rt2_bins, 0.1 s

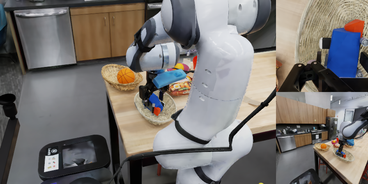R 440 57 45, 0 0 -100, -47 88 0, 71. Camera -467 204 721, 82 -7 -56, -8 -100 0

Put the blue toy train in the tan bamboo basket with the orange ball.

0 128 128 128 128 128 128 45
